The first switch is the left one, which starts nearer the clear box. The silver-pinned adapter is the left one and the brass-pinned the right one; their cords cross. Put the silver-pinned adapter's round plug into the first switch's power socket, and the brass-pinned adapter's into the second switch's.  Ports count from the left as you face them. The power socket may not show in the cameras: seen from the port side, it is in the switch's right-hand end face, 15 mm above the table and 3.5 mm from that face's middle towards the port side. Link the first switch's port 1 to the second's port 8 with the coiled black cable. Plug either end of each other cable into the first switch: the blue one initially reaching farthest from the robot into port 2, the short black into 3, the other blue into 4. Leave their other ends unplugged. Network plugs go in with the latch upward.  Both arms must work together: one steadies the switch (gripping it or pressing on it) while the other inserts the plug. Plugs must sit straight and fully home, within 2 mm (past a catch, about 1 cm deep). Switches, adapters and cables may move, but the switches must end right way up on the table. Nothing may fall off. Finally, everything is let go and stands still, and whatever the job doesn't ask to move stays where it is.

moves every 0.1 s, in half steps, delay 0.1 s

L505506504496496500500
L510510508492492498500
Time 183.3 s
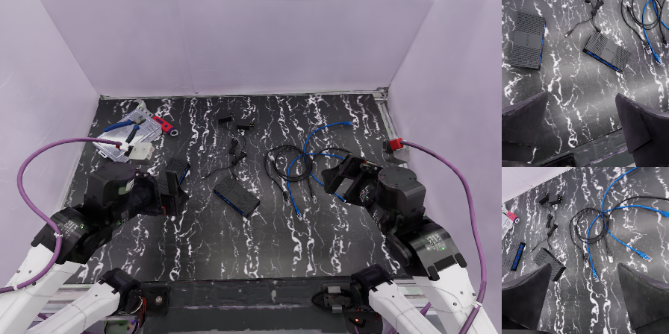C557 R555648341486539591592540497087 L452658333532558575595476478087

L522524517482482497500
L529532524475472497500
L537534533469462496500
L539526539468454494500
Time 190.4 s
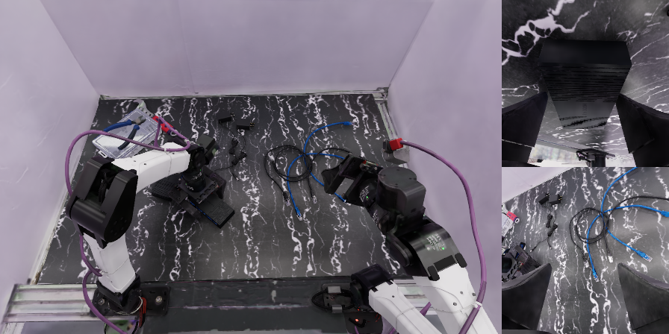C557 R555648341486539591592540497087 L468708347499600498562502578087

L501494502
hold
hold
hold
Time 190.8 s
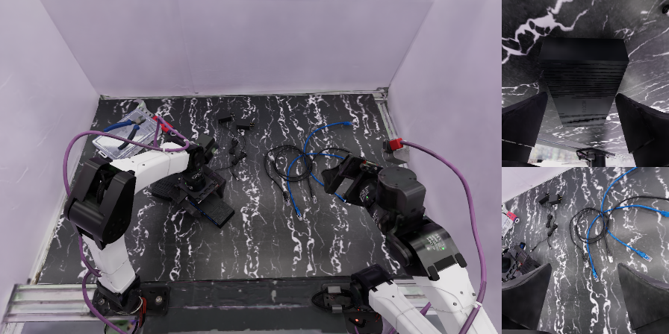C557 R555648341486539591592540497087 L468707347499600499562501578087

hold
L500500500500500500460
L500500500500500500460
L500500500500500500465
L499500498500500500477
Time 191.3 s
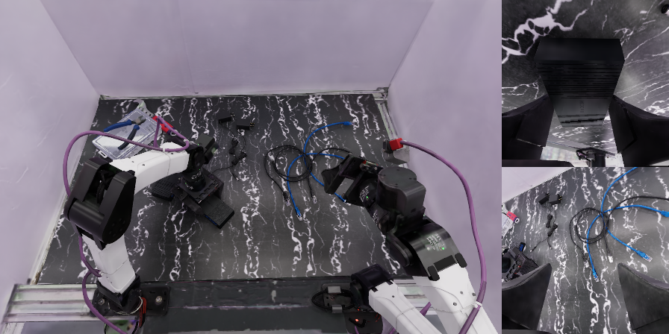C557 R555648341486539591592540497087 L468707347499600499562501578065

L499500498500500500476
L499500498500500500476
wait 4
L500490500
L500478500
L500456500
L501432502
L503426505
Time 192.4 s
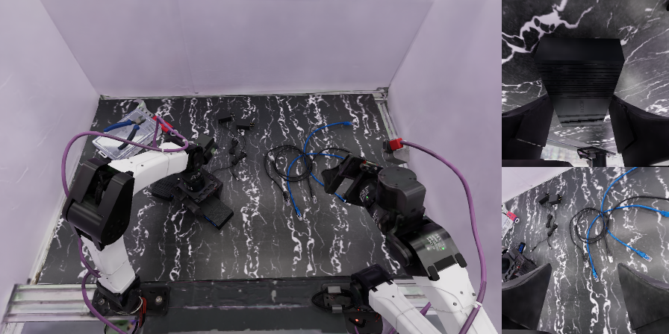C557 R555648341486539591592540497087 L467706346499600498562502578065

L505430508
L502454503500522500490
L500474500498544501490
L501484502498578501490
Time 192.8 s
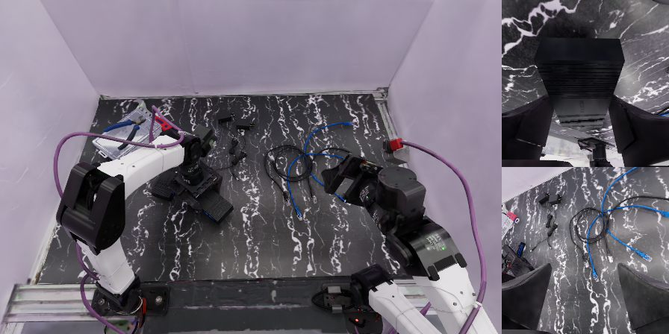C557 R555648341486539591592540497087 L467697347500600500565501576065

L502490503498602501490
L505498504499620503490
L506508501498632504490
L505510497496636505490
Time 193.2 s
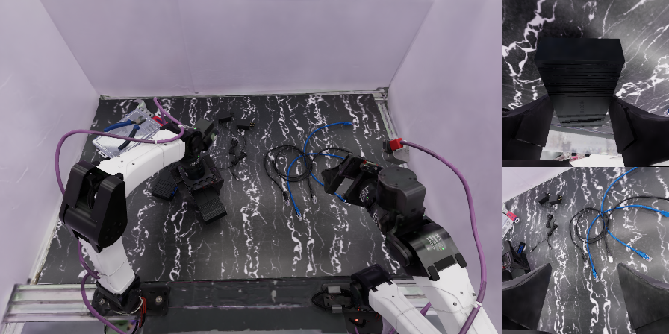C557 R555648341486539591592540497087 L467695348501600502590499544065

L508508497496640505490
L506506501498640504490
L505506504498640504490
L503506505498640504490
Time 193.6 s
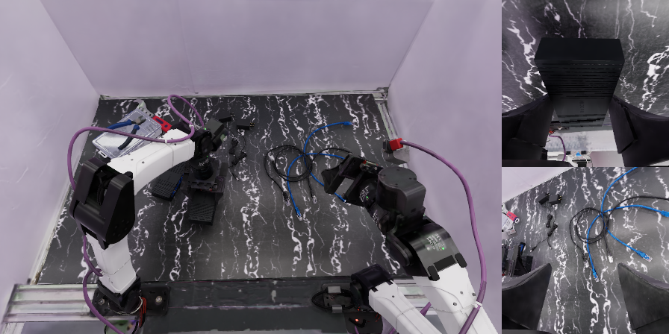C557 R555648341486539591592540497087 L467695347500600501598500483065

L504506507498640504490
L505508508498640504490
L508508509498640504490
L508508509498640504490
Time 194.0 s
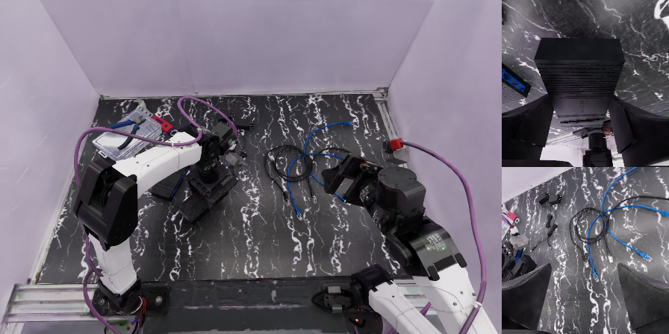C557 R555648341486539591592540497087 L466695346501600501569500428065

L507508507498640504490
L505508504498640504490
L503506501499640503490
L507498503500626500490
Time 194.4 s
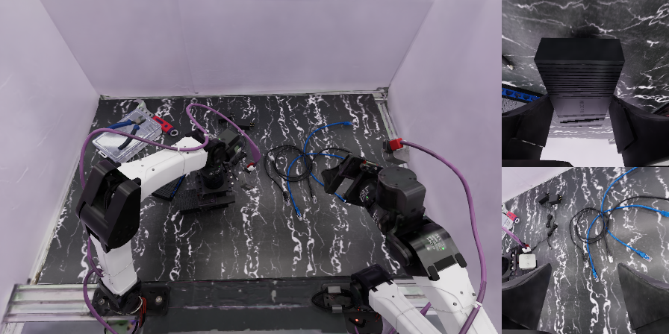C557 R555648341486539591592540497087 L466696347499600498513498401065

L511492507503612498490
L517492504505582497490
L516496492503560498490
L517498471502552499490
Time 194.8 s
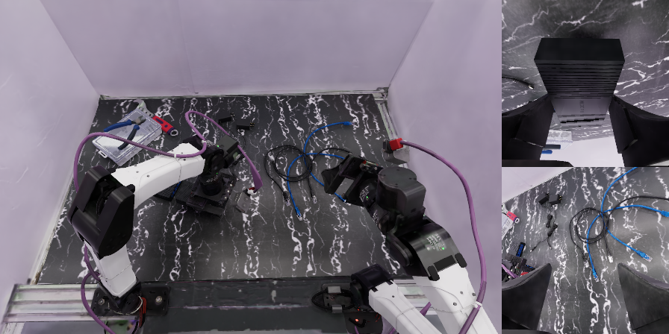C557 R555648341486539591592540497087 L466696346499600498466498406065

L519498455502550499490
L519496441503554498490
L522496434503558498490
L522498434503558498490
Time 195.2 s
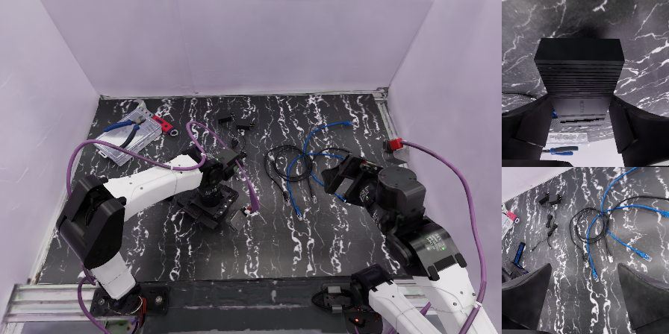C557 R555648341486539591592540497087 L466696339499600498445498416065

L523500436502558499490
L521512447502550499490
L517522456502542499490
L515536474502528499490
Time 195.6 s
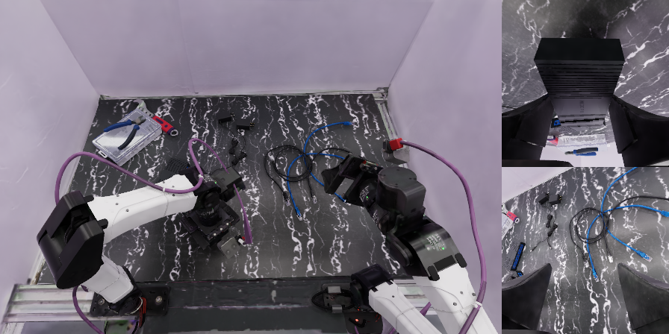C557 R555648341486539591592540497087 L468696328499600499425498434065

L514540489502518499490
L516538499503512498490
L518530503503508498490
L517528504502508499490
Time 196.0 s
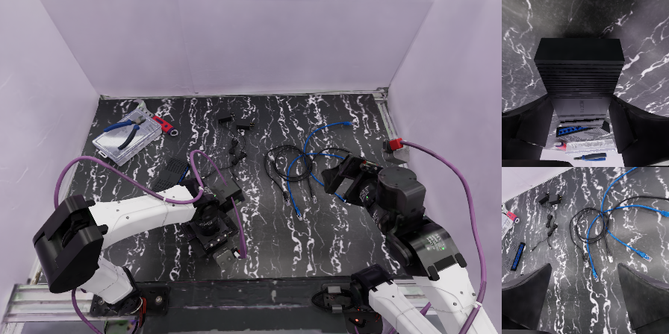C557 R555648341486539591592540497087 L468701325499600499420499440065

L514528503
L513530501
L511534498498506504490
L510530496498504504490
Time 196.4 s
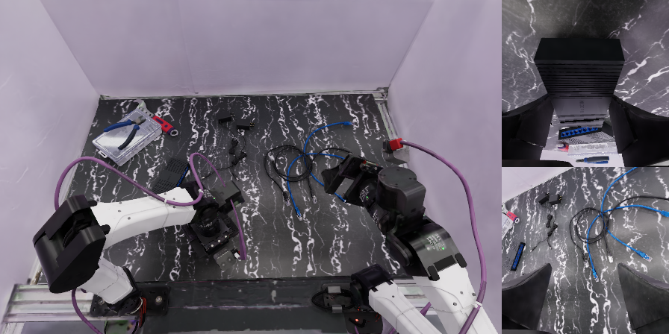C557 R555648341486539591592540497087 L469703326501600501420501440065

L508530497498504504490
L507528496498504504490
L507524496498504504490
L507522496498504504490
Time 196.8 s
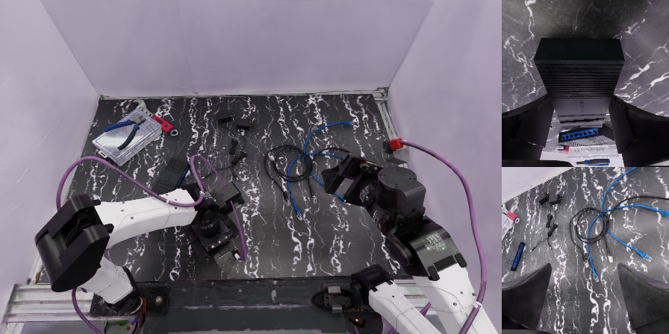C557 R555648341486539591592540497087 L469705326502600501420502440065

L507520496496504505490
L507518496496504505490
L506518494496504505490
L507516496496504505490
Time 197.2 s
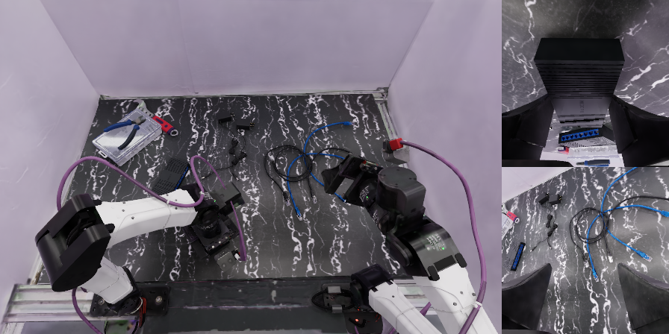C557 R555648341486539591592540497087 L469705326502600501420502440065

L507514496498504504490
L506508499
L507502500
L504502500
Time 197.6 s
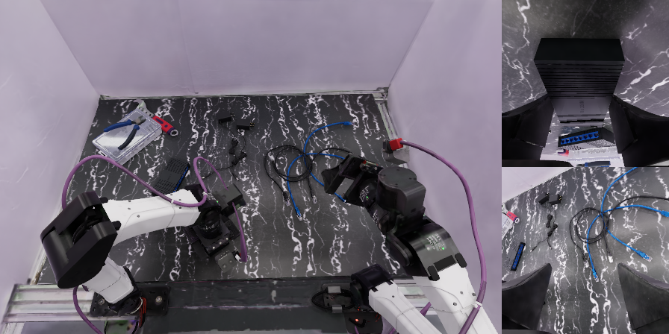C557 R555648341486539591592540497087 L469707326500600500419500441065

L504502500
L504502500
L504502500498502501522
L504502500498502501522
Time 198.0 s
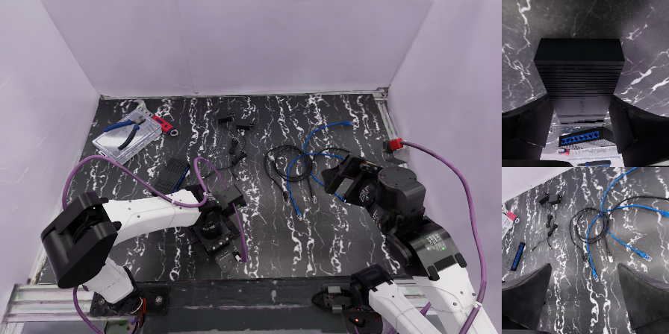C557 R555648341486539591592540497087 L469707326499600500419500441065

L503502501497500499521
L504494502
L505488504
L506490501
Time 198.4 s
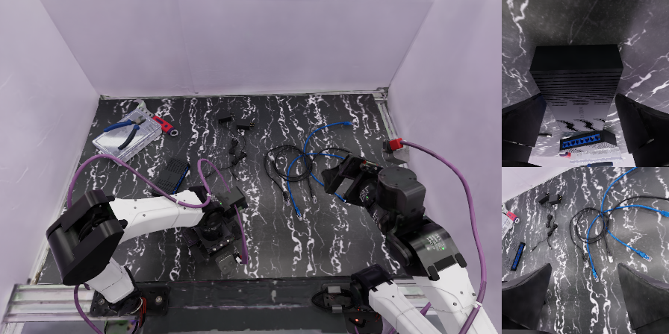C557 R555648341486539591592540497087 L469709325498600499418497442086

L504490502
L503490501
L501488502
L499472503
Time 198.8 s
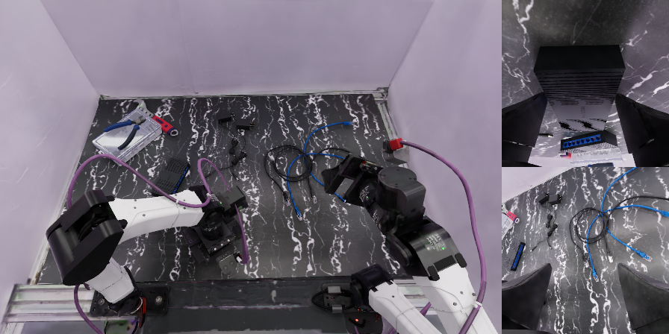C557 R555648341486539591592540497087 L470708325499600499418498442086

L497458502
L492438498
L488424496499498503500
L483432492
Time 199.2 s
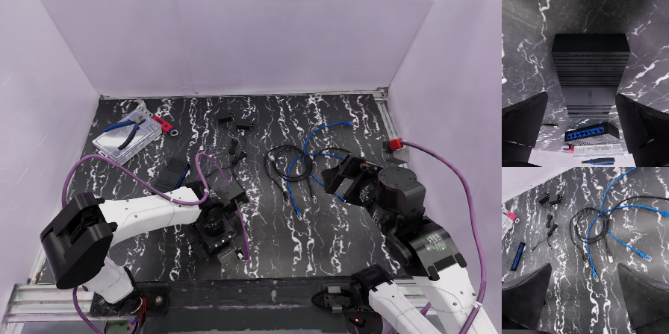C557 R555648341486539591592540497087 L472702327502600501418502442086

L479446489497498507500
L475474487495472508500
L475492487494446509500
L480498491495406508500
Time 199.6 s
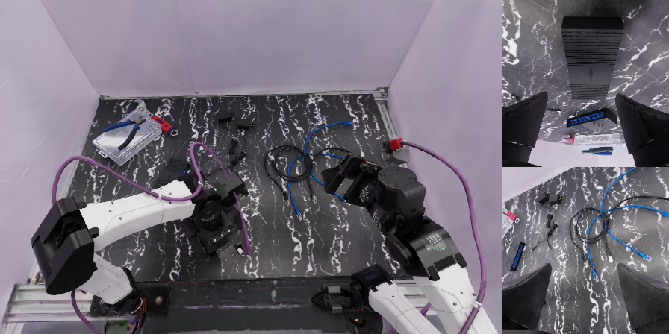C557 R555648341486539591592540497087 L472693327503600501420503440086

L484502493494376506500
L484510493494354506500
L481516493493342507500
L480514491493336507500
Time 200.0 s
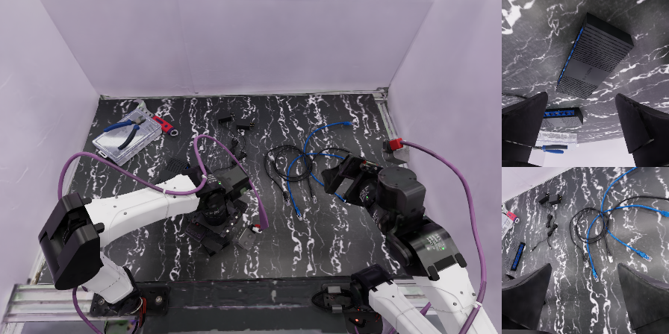C557 R555648341486539591592540497087 L472692326503600502459503409086

L483512492494334506500
L487512491494352506500
L490512492494368506500
L483512503494404506500
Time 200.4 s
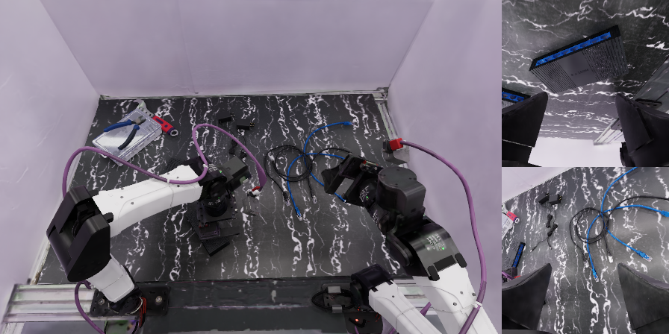C557 R555648341486539591592540497087 L471692326502600502527501404086

L477512517496432505500
L460512542497448507500
L447512559497454507500
L452514559497462507500
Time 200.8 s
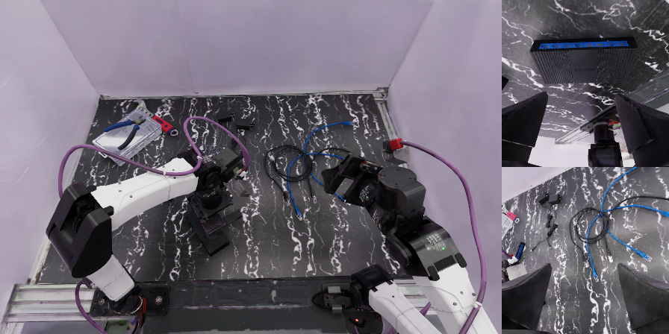C557 R555648341486539591592540497087 L468692330502600502557500418086

L447514562494464506500
L447514562494466506500
L443514567494466506500
L437516570494464506500
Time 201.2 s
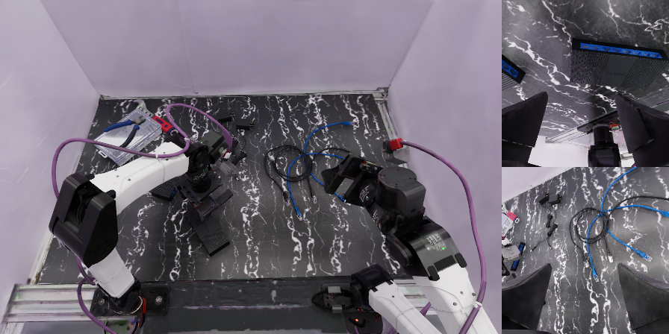C557 R555648341486539591592540497087 L461692340502600502571500430086

L436516568494466506500
L437516565494468506500
L437516565494468506500
L435516566494466506500
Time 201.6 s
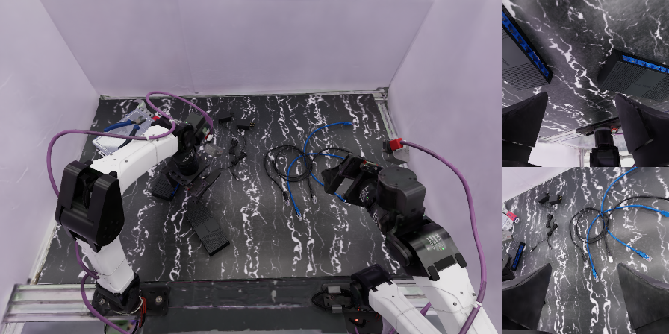C557 R555648341486539591592540497087 L452692352502600502582500443086

L439516564493466504500
L453516541492476505500
L459516533492476505500
L465516524492480505500
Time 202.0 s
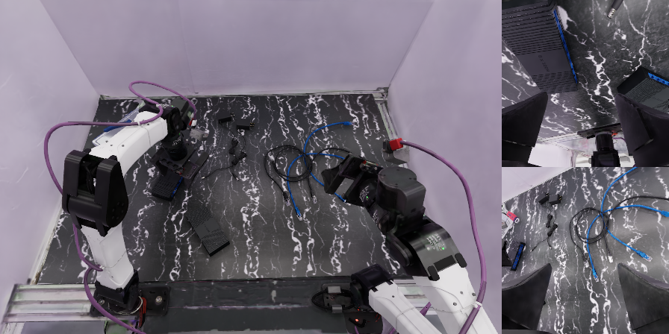C557 R555648341486539591592540497087 L444692363502600503589500454086

L465514527492478505500
L462518526493478504500
L465518520492478505500
L472518513492482505500
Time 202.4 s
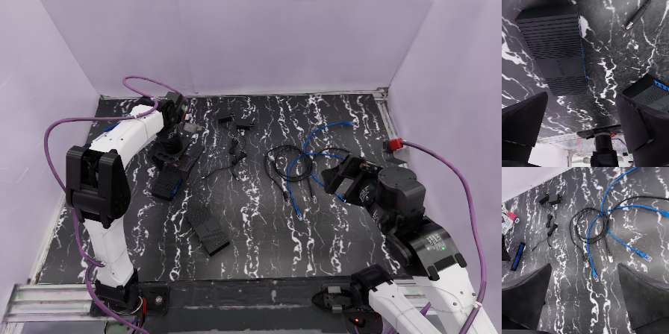C557 R555648341486539591592540497087 L441692368501600503592500460086

L478518509492484505500
L478518509493486504500
L476518508493484504500
L474518511493484504500
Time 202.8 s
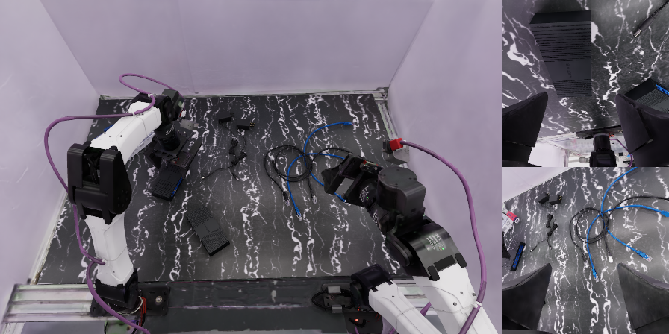C557 R555648341486539591592540497087 L439692370501600503593500464086

L476518510493484504500
L482520504492488505500
L485520498490490504500
L487518494490490504500
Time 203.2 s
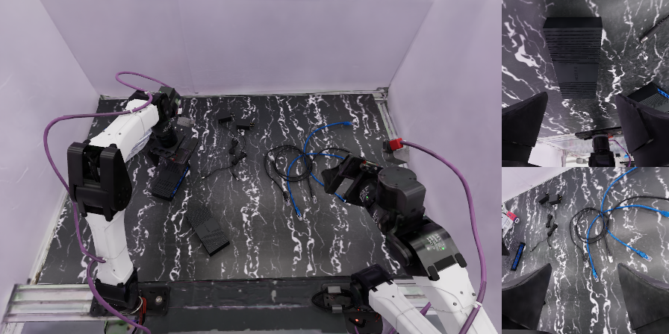C557 R555648341486539591592540497087 L437692372501600503594500467086

L488518496493492504500
L488518496493492504500
L489516497493492504500
L491512496495494503500
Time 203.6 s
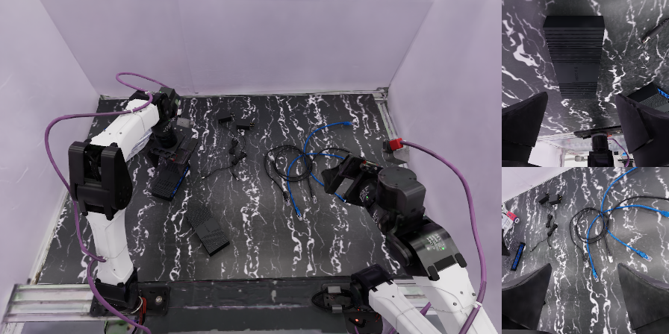C557 R555648341486539591592540497087 L437694372501600501595499468086

L493506500
L496498500
L498496501
L498496501
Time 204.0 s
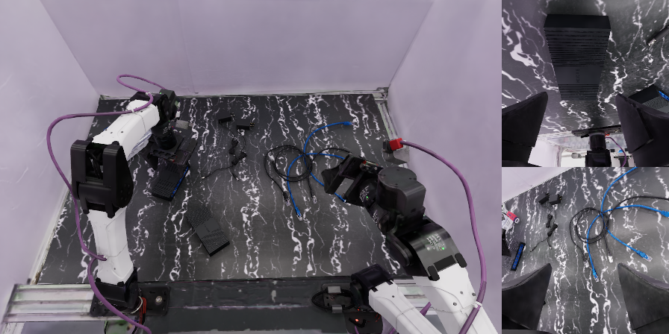C557 R555648341486539591592540497087 L436695371500600498596499471086

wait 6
L498506501
L497514502
L495530503
L493544504
L492554503
L493548500
L496546500
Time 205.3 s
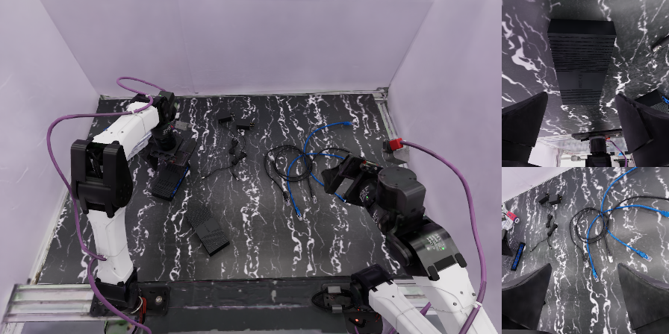C557 R555648341486539591592540497087 L435698372500600499596500472086

L497546499
L498548497
L499550494496504500500
L497548492496504500500
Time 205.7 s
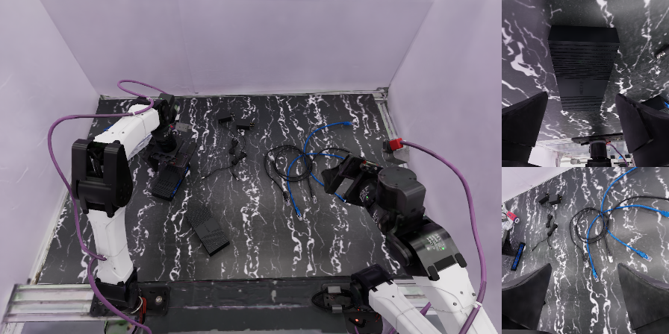C557 R555648341486539591592540497087 L435700373500600500596500472086

L497546492496504500500
L497544492496504500500
L499540494
L497536492496504500500
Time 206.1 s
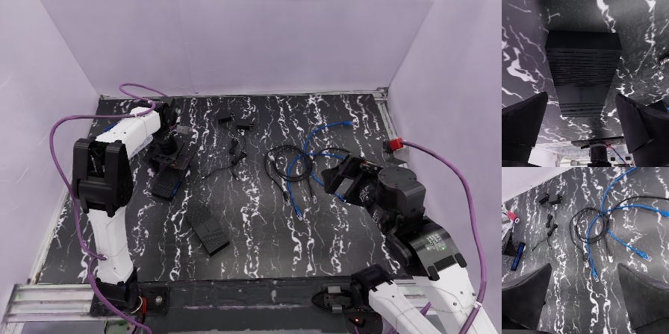C557 R555648341486539591592540497087 L435703373500600501596500472086

L497532492496504500500
L496528490496504500500
L496528490496504500500
L496528490494504501500
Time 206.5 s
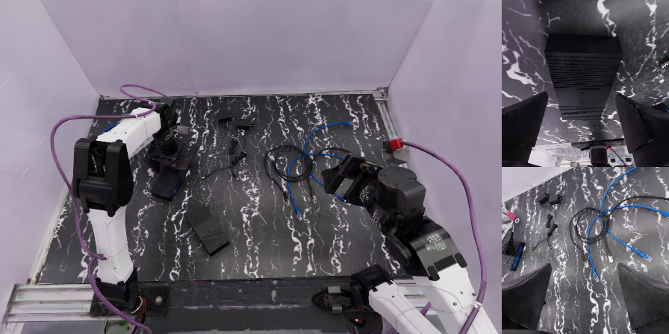C557 R555648341486539591592540497087 L435704373500600501596500472086

L496524490494504501500
L497516495
L499506498
hold
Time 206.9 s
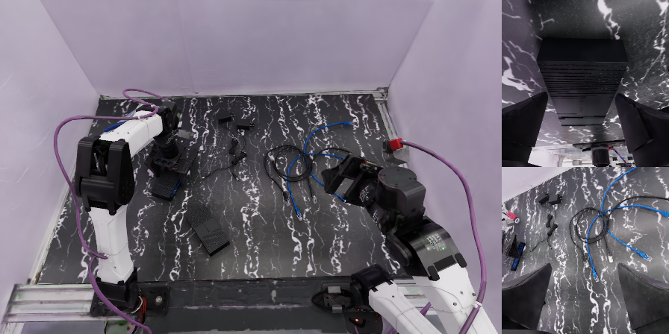C557 R555648341486539591592540497087 L435707372500600498596500470086

hold
hold
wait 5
L501498502502500499460
L501498502502500499460
